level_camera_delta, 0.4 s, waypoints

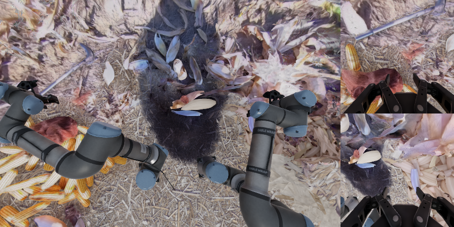R 541 890 142, -15 98 -9, 99 14 -9, 87. L -686 956 216, 3 100 3, 91 -4 42, 73. Camera 1144, 4 98 17, 100 -4 0

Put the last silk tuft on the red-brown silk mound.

R500500500500500500501 L665508625501501495501
